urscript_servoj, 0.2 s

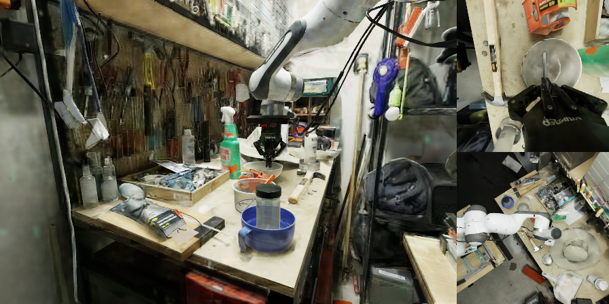R joints -12 31 -21 -98 21 123 48, 572 -301 51, -1 16 -99, 100 -2 -1, 8. Camera 312 492 260, 47 -86 -19, -88 -48 -2
servoj([-0.2152, 0.5459, -0.3621, -1.7174, 0.3706, 2.1457, 0.8300])
rq_move(233)

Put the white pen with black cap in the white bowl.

servoj([-0.2152, 0.5289, -0.3647, -1.7227, 0.3688, 2.1412, 0.8298])
rq_move(255)
